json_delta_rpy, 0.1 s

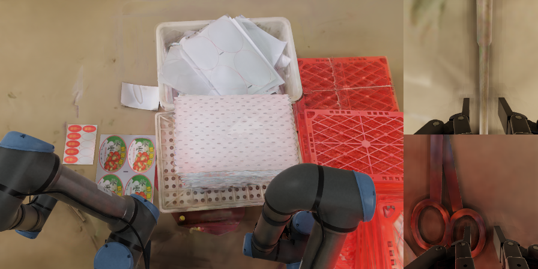R 280 -333 16, 3 -1 -100, 27 96 0, 28. L 202 613 22, 0 0 -100, -85 52 0, 34. Camera 49 -41 1588, 32 8 -94, 25 -97 0

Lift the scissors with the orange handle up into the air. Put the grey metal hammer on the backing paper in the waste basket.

{"right": {"grip": 0.31}, "left": {"position": {"x": -0.1, "y": -0.4, "z": -0.3}, "grip": 0.36}}
